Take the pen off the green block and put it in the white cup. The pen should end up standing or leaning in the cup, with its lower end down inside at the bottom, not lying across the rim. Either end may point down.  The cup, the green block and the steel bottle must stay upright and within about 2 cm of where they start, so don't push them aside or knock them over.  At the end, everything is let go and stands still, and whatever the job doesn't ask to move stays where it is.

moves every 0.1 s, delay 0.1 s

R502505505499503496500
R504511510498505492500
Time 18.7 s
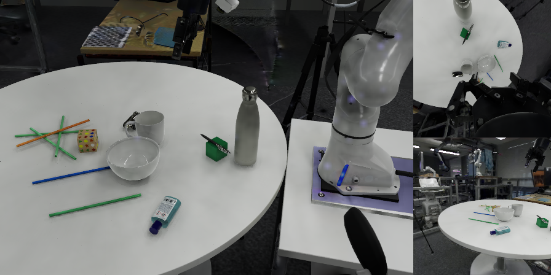C535 R483608492475595482480476405088e615527477

R507523518497509487500
R508531525496512483500
R506529526497511483500
R504533527497511483500
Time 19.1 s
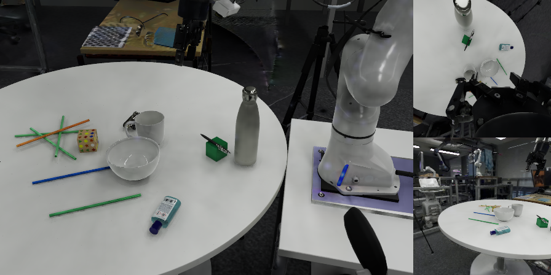C535 R486615495483597480471476407088e611526477

R504535526498510484500
R504538526498510483500
R503528521498508487500
R503529521498508487500
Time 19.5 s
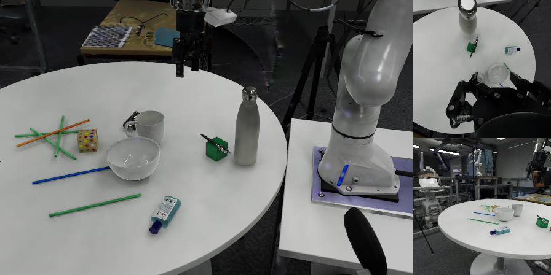C535 R488627501495597478459478411088e600525479

R503531521498508487500
R505536522498509485500
R504529519498508488500
R503531519498508487500
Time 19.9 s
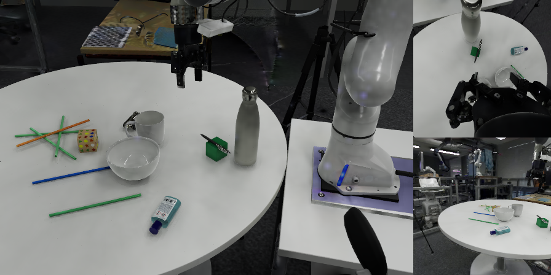C535 R489637506504597476451481415088e590526482

R503533518498508487500
R504538519498509485500
R502530516498508488500
R502533515498509487500
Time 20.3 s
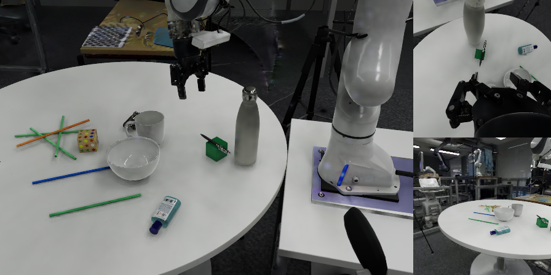C535 R491648510513596473443485419088e580528485

R503532514497509486500
R503532513497509486500
R502528512497509488500
R500524509497509489500
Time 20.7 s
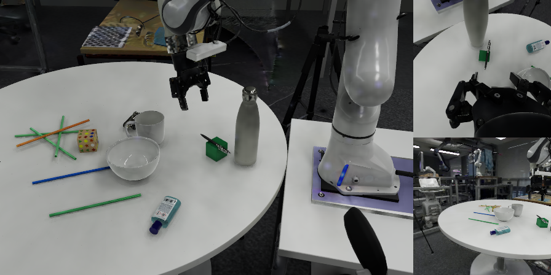C535 R493659513522593471436491424088e570531488

R500519505497508490500
R499514503497508491500
R499511502497507492500
R498508502497506493500
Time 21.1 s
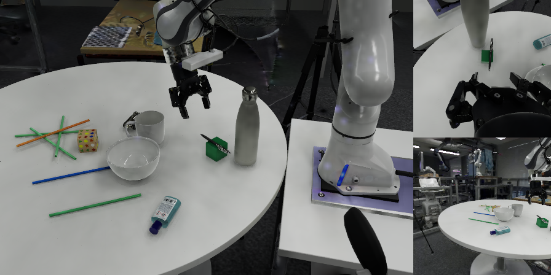C535 R494666515528591468431496427088e562535490

R499506502497506494500
R499505502497506494500
R499505502497506494500
R499504502498505495500
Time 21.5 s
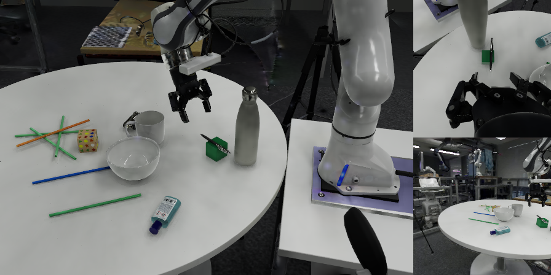C535 R495669515532589466429498430088e559537492

R498502501498504496500
R497499501498504497500
R497497500498504498500
R497495501498503498500
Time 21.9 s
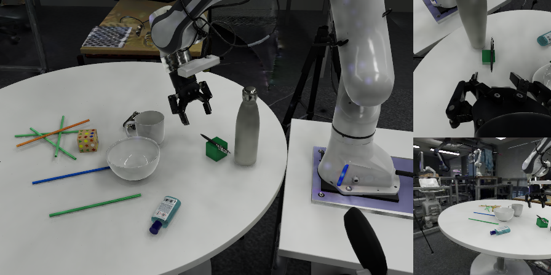C535 R495671515533588465428500431088e556539492

R498495501498503498500
R498495501499503498500
R498497501
hold
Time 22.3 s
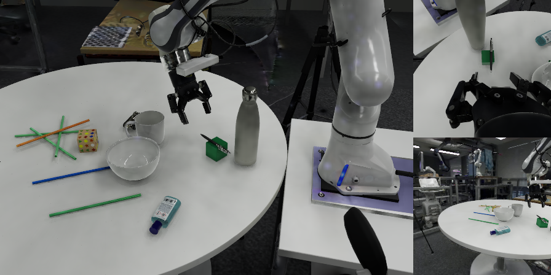C535 R495670515534587464427500432088e556539493

hold
hold
hold
hold
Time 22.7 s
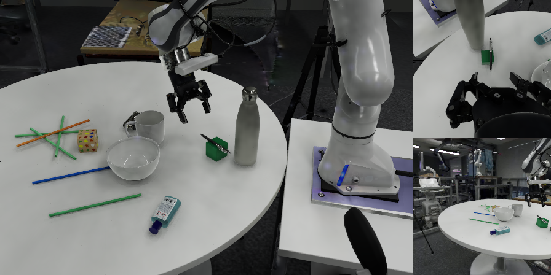C535 R494670515534587463426501433088e556539493

hold
hold
R505510495500500501476
R508518491500500501476
R510521490500500501479
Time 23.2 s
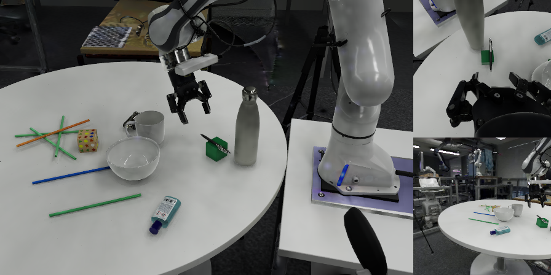C535 R495671515534586463426501433081e555539493

R509524489500500501473
R508523489501499502482
R506522490501499503485
R505519491501499503492
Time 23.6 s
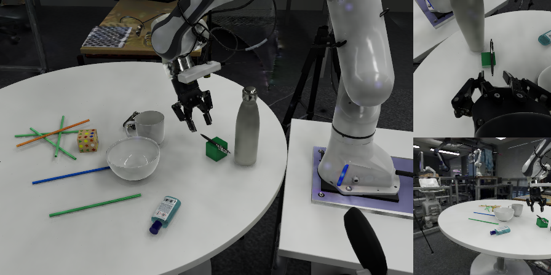C535 R498676513535585461425501434053e554540493

R504515493501499503500
R503513494501498503491
R503512495501498504492
R503512494501498504494
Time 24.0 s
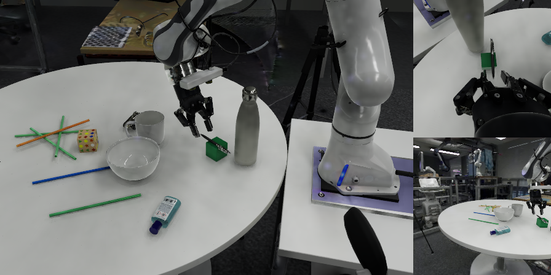C535 R499679511535585461424502435043e553541493

R503512494501498504500
R502511495501497503494
R502510495501497503494
R501509496501497504491
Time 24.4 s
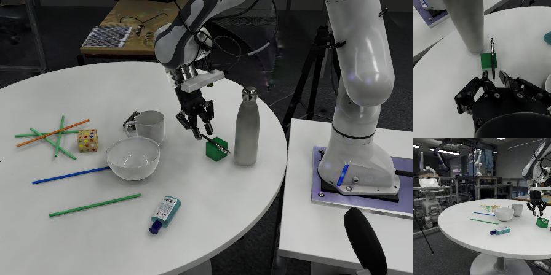C535 R500681510535585461424502435036e553541493

R501507497501497504500
R501506498501498504500
R500505498501498504500
R500505498501498504500
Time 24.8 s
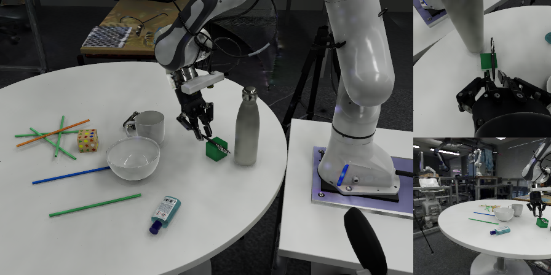C535 R500682510535585461424502435029e552542493

R500505498501497503500
R501503498501498503500
R501501498
hold
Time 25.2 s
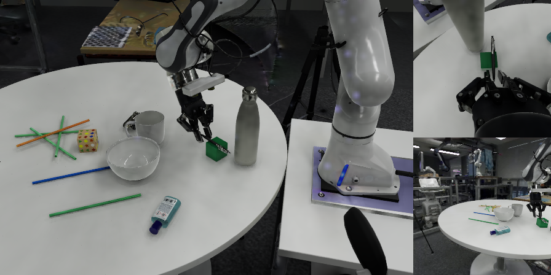C535 R500684509534586463425501434029e552541493

R501497499
R501496499500500500471
R500496500500500500471
R500498500500500500475
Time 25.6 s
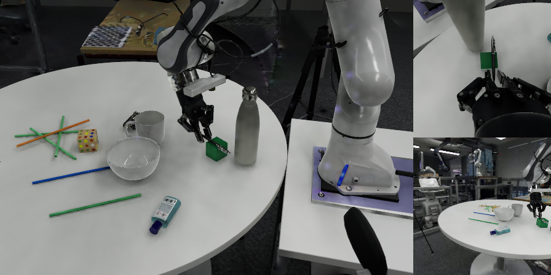C535 R500683509533587463425500433021e553541492

R501499500500500500484
R501500500500500499493
R501501500500500499494
R500501500500500499494
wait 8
R496488503
R491476505
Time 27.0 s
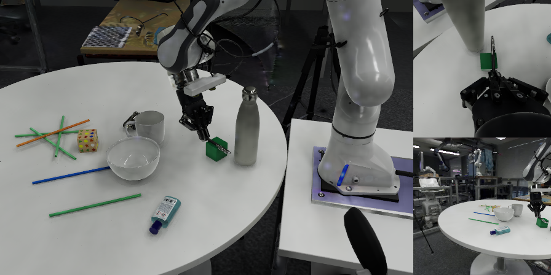C535 R500683509533587463425500433007e554541492

R482461509504502502494
R477450513509503505494
R474446516515505508494
R475446516519506509494
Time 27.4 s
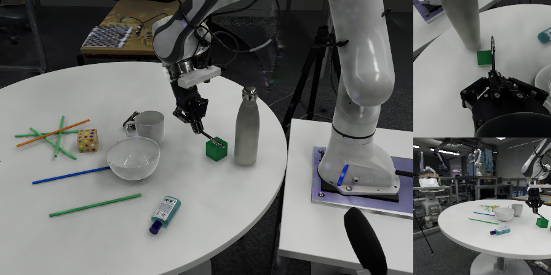C535 R494675511530589465424500435007e556539491

R474451516522508511494
R472458517523508512494
R472464517523508513494
R472467518523508513494
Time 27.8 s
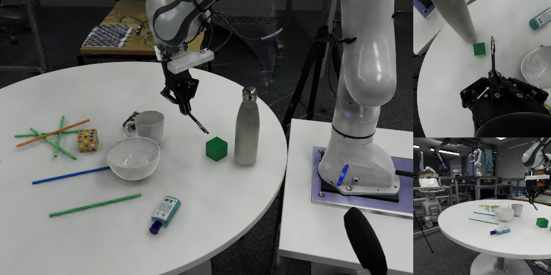C535 R484661515519597482420505440007e565533487

R471470519523508514494
R470471519523508514494
R470473518523508514494
R470474518522508514494
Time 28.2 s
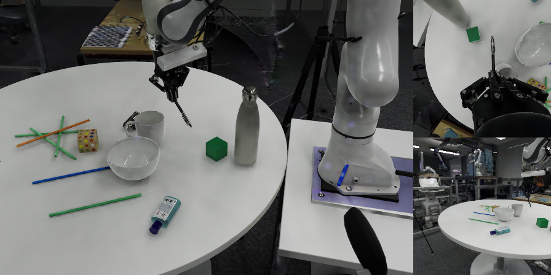C535 R474652521507600504415508448007e570531484

R470477517522508514494
R470479517521508514494
R471481515521508514494
R473483514519507513493
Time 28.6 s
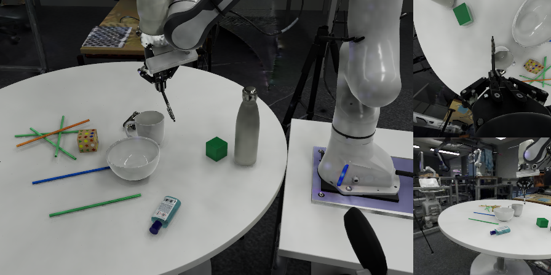C535 R465646526496596527410508457007e571530483

R478487511515505511494
R480490510513504510494
R481492510513503509494
R481494509512503508494
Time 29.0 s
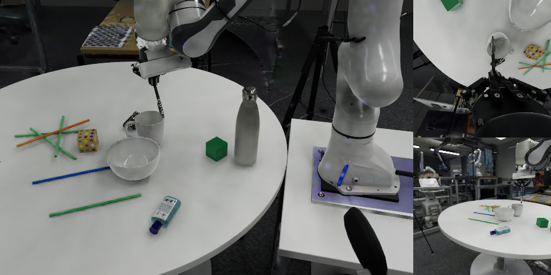C535 R459642528489590543407506464007e571530482

R482496507510502507494
R482497506510502507494
R483497507511502507494
R483497507512503508494
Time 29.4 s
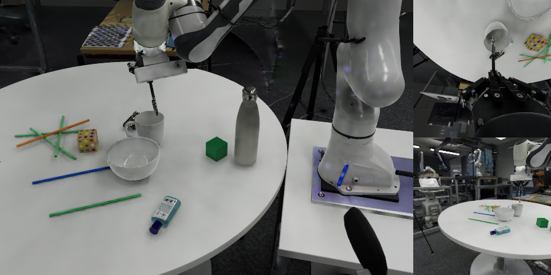C535 R456641530486584553405504468007e569531481

R485497506511503507494
R488498505508502505494
R492498504505501502494
R494498504503500501494
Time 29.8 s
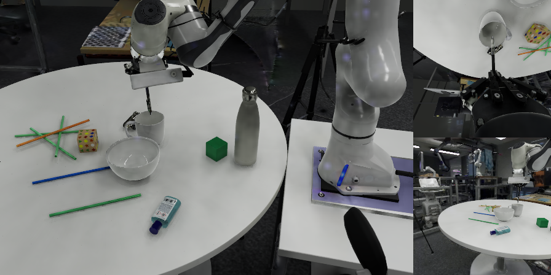C535 R453641531482578560404500471007e567532481

R496497504
R496497504
R497498503
R497499502
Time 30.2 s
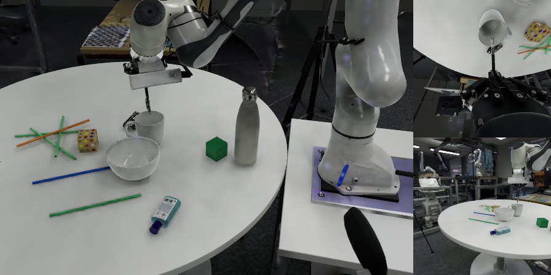C535 R452640531482577561404500472007e567532480

R498500501
hold
hold
hold
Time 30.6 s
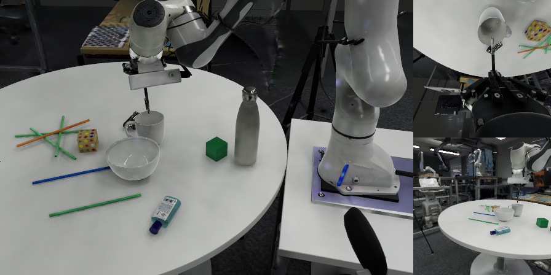C535 R452640532481576562404500471007e566532480

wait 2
R501514498
R501529497
R501529496
R501538494
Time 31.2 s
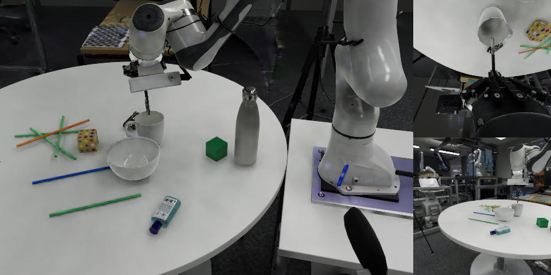C535 R452643532482576563404501472007e564533480

R500539493
R500538494498499501494
R500534494497498501494
R500529494497498502494
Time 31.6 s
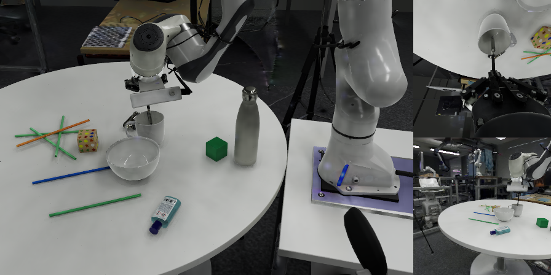C535 R453653531484575564404502473007e559536479

R499524495497498502494
R500520495497499502494
R500517495497499501494
R499515495497498501494
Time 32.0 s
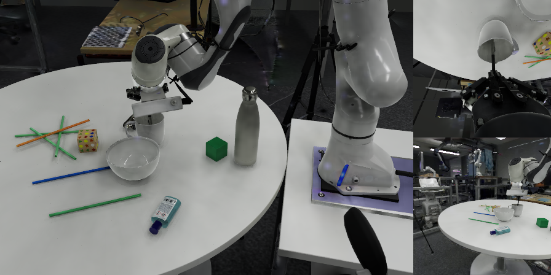C535 R453660531484575564404502473007e555538479

R498513495497498502494
R498513496497498502494
R498513496497499502494
R498511496497499501494
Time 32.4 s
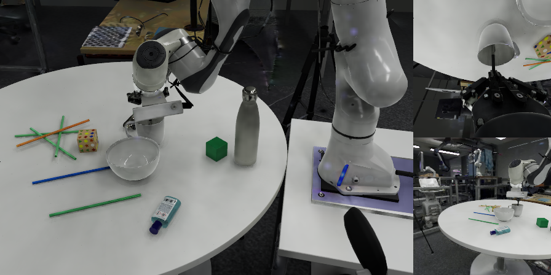C535 R453663530483575564404502472007e553539479

R498508496498498501494
R497505496498498502494
R497504496498498502494
R498503496497498502494
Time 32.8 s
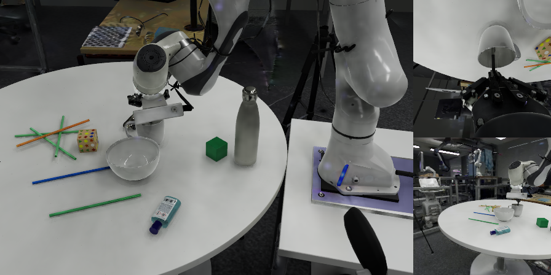C535 R453664530483575564404502472007e552540479

R498504496497499501494
R499503497497499501494
R501503498
R501502499
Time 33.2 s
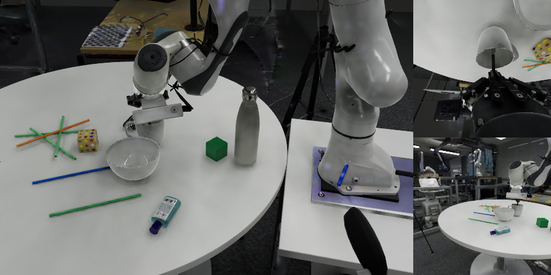C535 R452665529482576563404501471007e552540479

R502501500
R503501500499500500529
R503501500499500500529
R503500500500500500527
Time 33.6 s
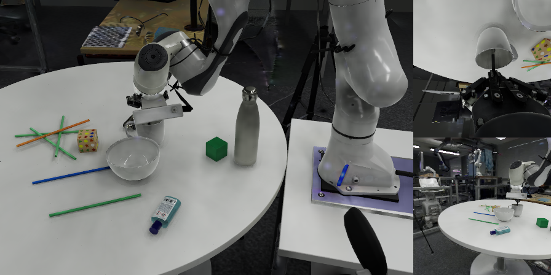C535 R452665529481576562404500471013e552540479

R502499500500500500518
R501499499500500500509
R501498499
R501498499
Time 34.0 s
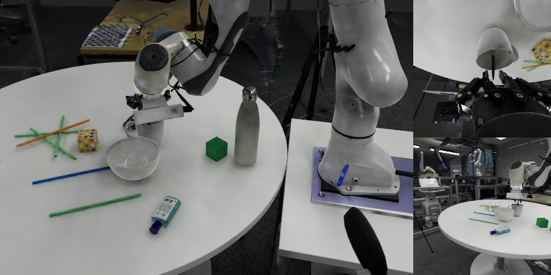C535 R453666529481577562404500471036e552540479

R501498499
R501498499
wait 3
R502490494500500500517
R503480488500500500517
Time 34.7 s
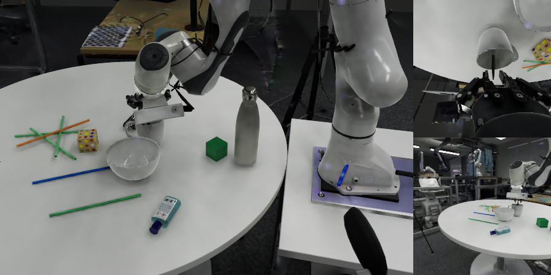C535 R453665529481577561404500471038e553539479

R506463481500500499532
R509449476501501499523
R512443476501501497532
R513443478501501497523
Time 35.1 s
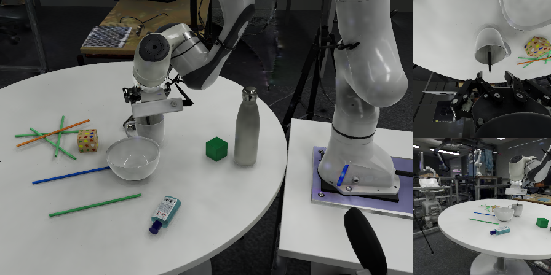C535 R452656524479576561404497471069e559536479

R513461486501500496515
R512479493500500496506
R510495498500501496500
R508502500500501496500
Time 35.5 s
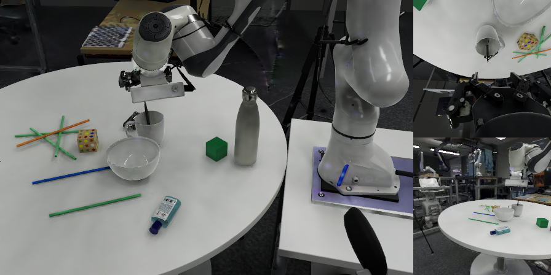C535 R454643520478576561405497470089e568531478

R505504500500501496500
R504502500500501496500
R502501500501501497500
hold
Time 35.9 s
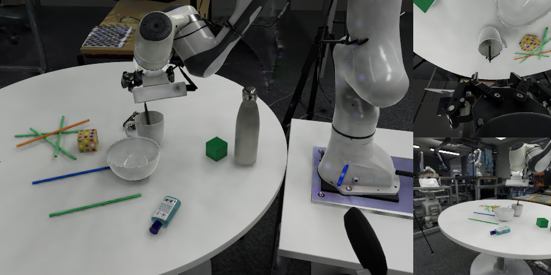C535 R456644520481577561404499471089e569531478

R498499499
R496499500
R496499501
R496500501
